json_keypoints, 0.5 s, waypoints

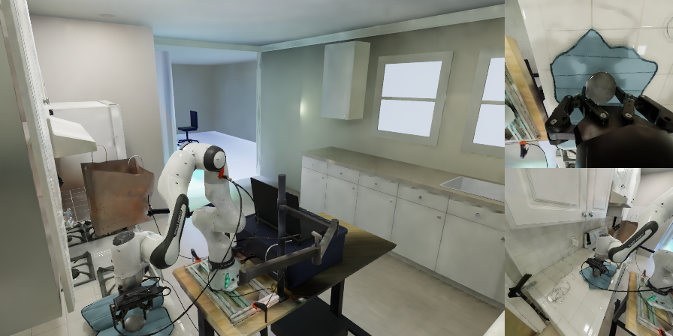R 437 133 56, 1 -2 -100, 100 -6 1, 71. Camera 604 1079 887, -57 -77 -28, -80 60 0
{"arm": {"points": [436.3, 134.5, 176.1, 391.9, 135.2, 55.7, 482.5, 129.9, 56.5]}}

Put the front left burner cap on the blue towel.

{"arm": {"points": [431.3, 136.5, 174.5, 398.9, 138.1, 54.5, 463.3, 135.3, 54.4]}}
